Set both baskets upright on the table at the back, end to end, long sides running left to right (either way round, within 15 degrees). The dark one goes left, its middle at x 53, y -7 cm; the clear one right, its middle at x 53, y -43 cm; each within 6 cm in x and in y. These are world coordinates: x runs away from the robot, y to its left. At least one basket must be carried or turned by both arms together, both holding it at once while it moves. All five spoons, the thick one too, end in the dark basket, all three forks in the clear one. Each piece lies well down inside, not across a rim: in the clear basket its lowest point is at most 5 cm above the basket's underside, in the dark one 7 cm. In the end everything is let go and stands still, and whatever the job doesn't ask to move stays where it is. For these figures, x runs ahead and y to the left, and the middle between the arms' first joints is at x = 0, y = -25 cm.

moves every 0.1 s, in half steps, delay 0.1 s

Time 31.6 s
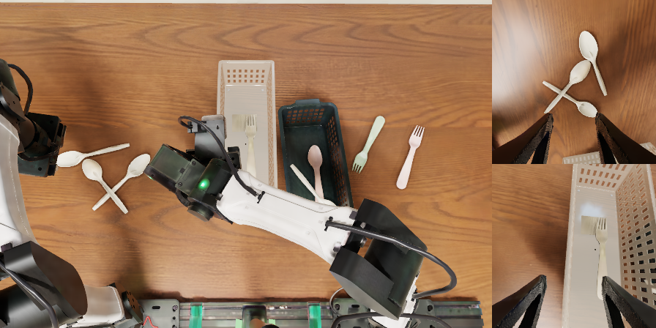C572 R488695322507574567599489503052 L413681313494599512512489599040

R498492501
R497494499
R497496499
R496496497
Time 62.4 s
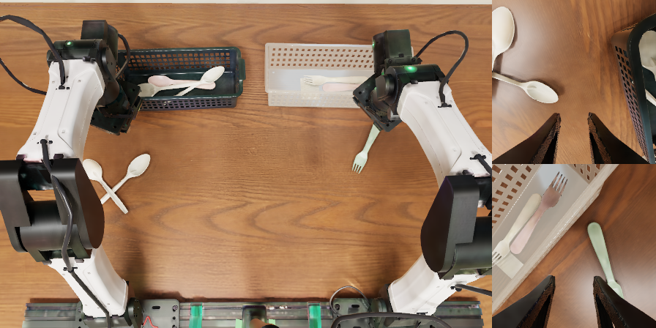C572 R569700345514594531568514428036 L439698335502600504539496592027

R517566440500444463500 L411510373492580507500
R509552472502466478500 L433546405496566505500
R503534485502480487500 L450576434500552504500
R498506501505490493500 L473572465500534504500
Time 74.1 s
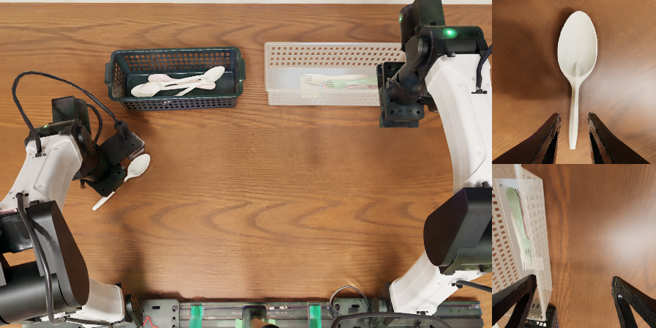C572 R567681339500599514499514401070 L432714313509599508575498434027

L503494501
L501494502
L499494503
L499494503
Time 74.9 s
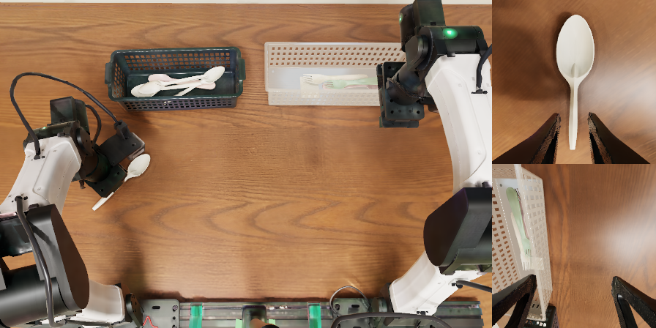C572 R567681339500599514499514401070 L432713313510599509574499433027

L501514502
L500528504498502501500
L504540503
L507552501495504498500
L506552494492504498500
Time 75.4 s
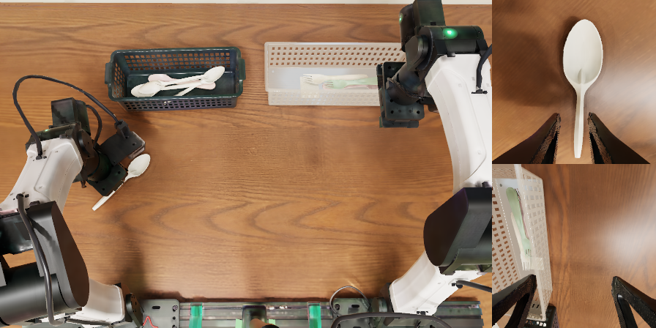C572 R567681339500599514499514401070 L432716315509599513574501433027

L508544493490504499500
L508528493493504499500
L506520494493502499500
L506516494495502498500
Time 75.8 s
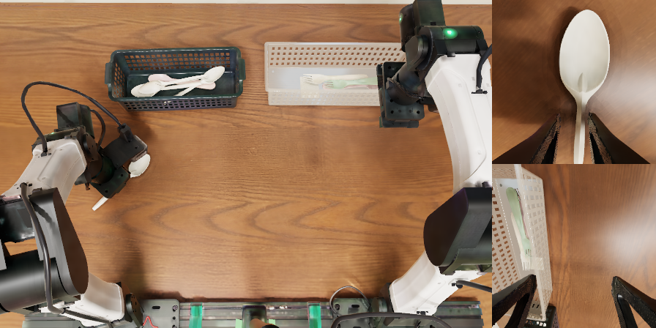C572 R567681339500599514499514401070 L432720315510599511574500433027

L506514494495502498500
L506514494495502498500
L506514494495502498500
L507512496
L505508497
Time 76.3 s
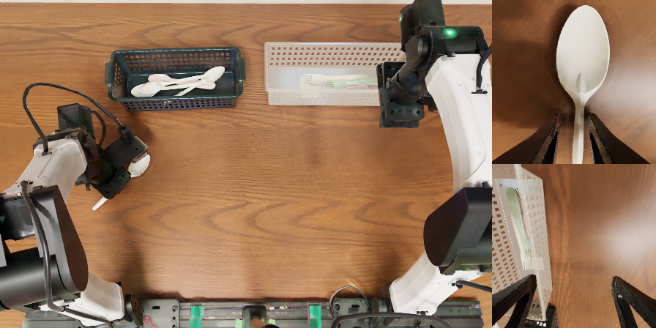C572 R567681339500599514499514401070 L432721314510599510574499433027

L504504500
L502504499
hold
L502504499498502501473
L502504499498502501473
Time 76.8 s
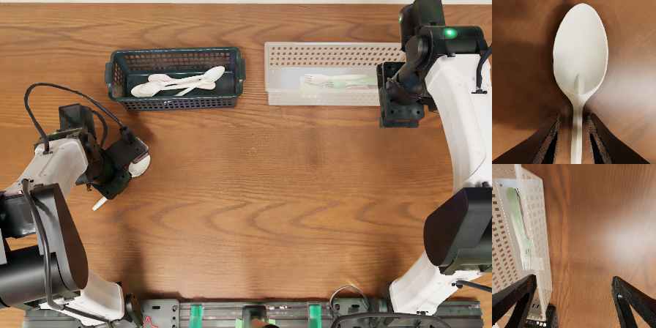C572 R567681339500599514499514401070 L432722314510599510574499433018

L503502498497502499493
L503502498497502499493
L503502498497502499493
L503502498
L503502498
L503502498
L503502498
L503502498
L503502498
L503502498
L503502498
L503502498
L501488506
L501476513
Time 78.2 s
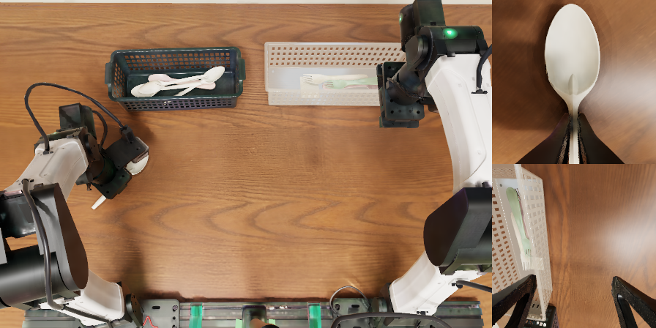C572 R567681339500599514499514401070 L432722314510599510574499432008

L501434518
L499396526505504502493
L511368560515516506493
L523354590524530510493
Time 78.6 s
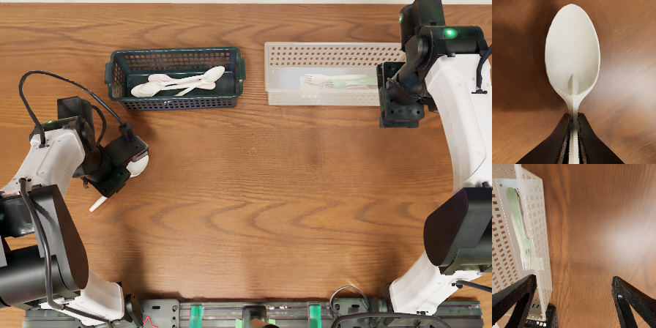C572 R567681339500599514499514401070 L434715312512599501572492431008

L540380624525542511493
L547414637521548513493
L550450644513550516493
L551462641510550517493
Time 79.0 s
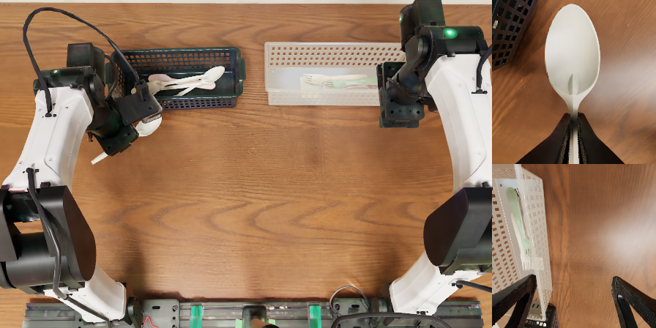C572 R567681339500599514499514401070 L442698332510599509555502417008

L551458648515552519493
L550454651522552520493
L547484641522552520493
L543514630520550519493
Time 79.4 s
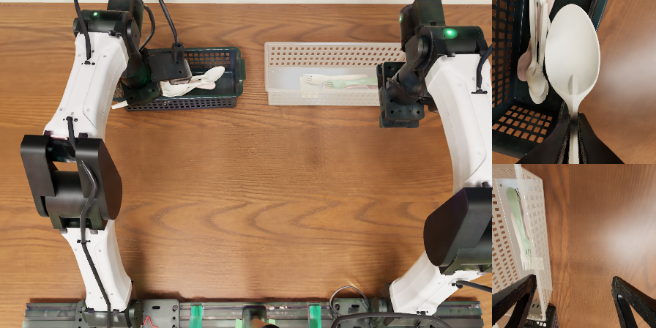C572 R567681339500599514499514401070 L453694356507599513529510405008

L524558583509538516493
L505582545502526515493
L492574523500514512493
L490570506496508509493
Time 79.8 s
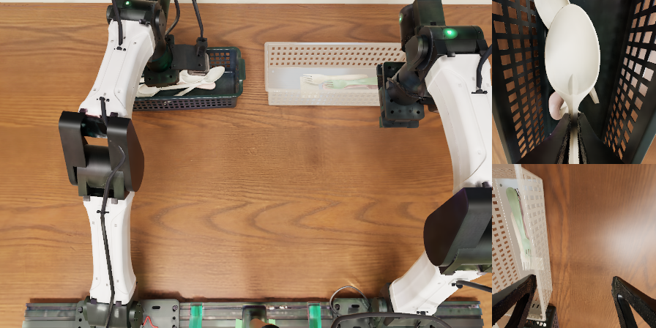C572 R567681339500599514499514401070 L458705370505599516510515402008

L489564497492504507493
L491558496492502507493
L492536498496500505520
L493518499498500505520
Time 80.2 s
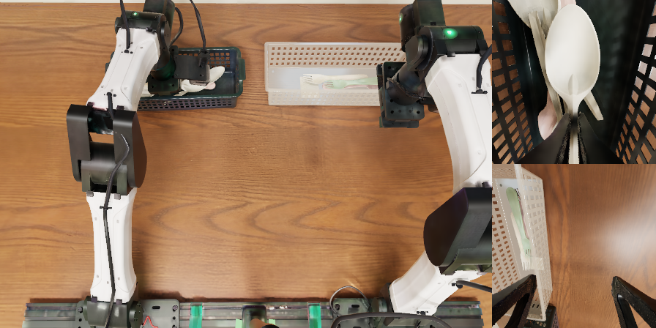C572 R567681339500599514499514401070 L458715369504599513507512401010

L493506499500500504514
L492504502
L493502499
L492500502
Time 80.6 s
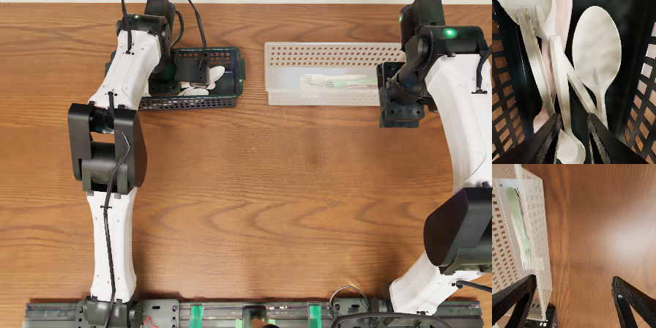C572 R567681339500599514499514401070 L458716369503599512507512401027

L494488510
L496476518504500503500
L499436519512500500500
L500400516522500499500
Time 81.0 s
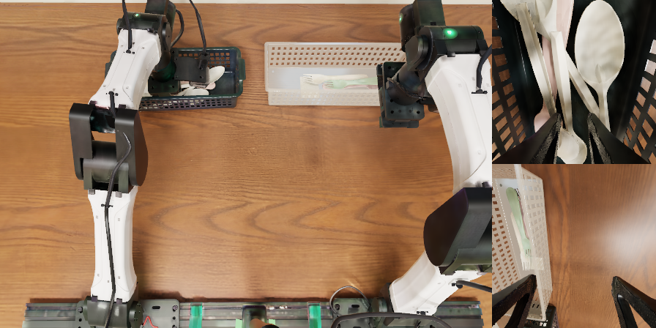C572 R567681339500599514499514401070 L457716370502599512506512401027

L498358501522500499500
L498314488522500499500
L493316451518500499500
L490334425518500499500
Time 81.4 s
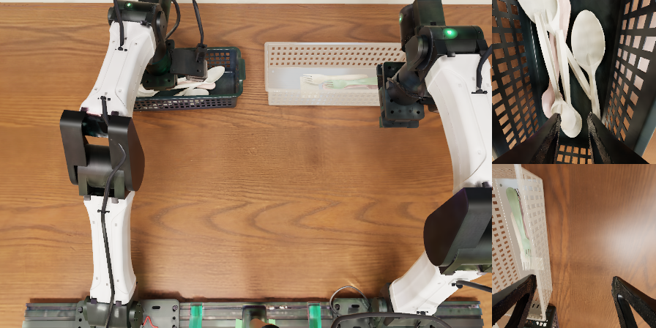C572 R567681339500599514499514401070 L457702367502599514506514401027

L486382382504498500540
L483426358492498502540
L484458365490500503522
L486468377494500501505
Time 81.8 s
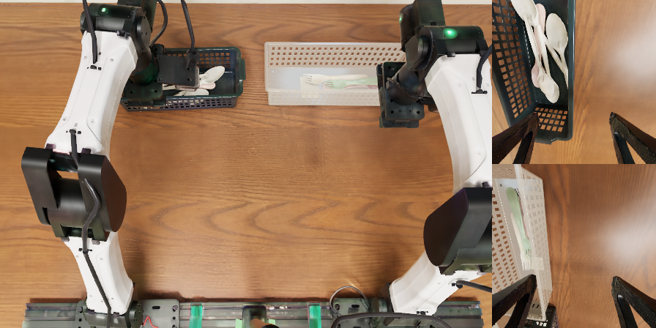C572 R567681339500599514499514401070 L455686349501599514506514401067

L490468412
L494466439
L497472470506500499500
L498480485506500499500
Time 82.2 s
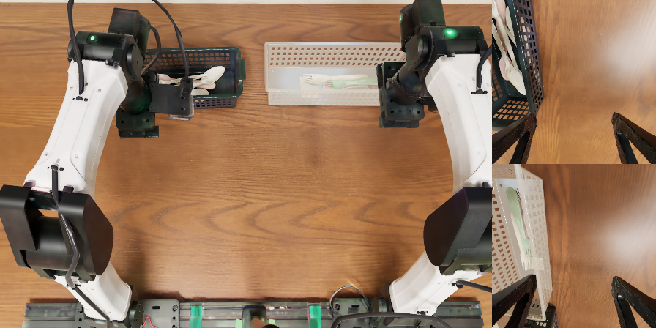C572 R567681339500599514499514401070 L453684334501600510506510401070

L501482493506500499500
L500480496506500499500
L501476497509500500500
L501476497509500500500
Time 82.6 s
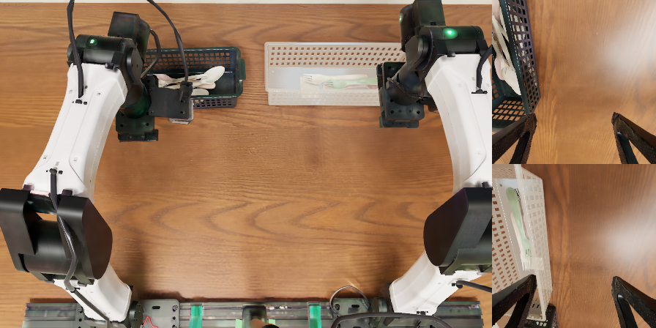C572 R567681339500599514499514401070 L453684333501600509506509401070

L501480497506500499500
L500488500
hold
hold
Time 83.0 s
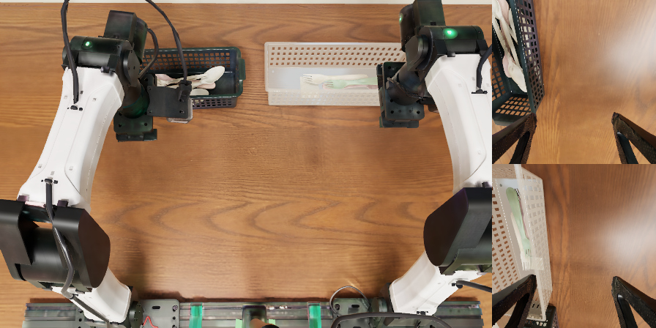C572 R567681339500599514499514401070 L453681333501599513506513401070

hold
hold
hold
hold
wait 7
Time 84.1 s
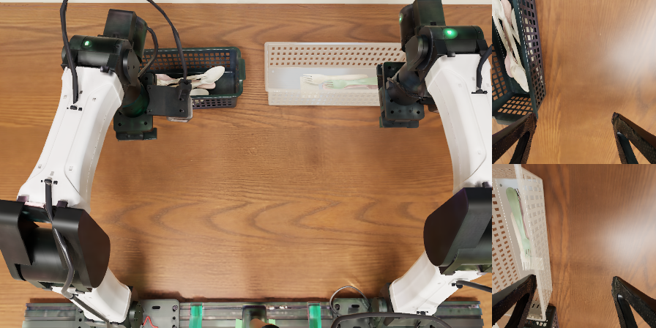C572 R567681339500599514499514401070 L453681333501599513506513401070

done
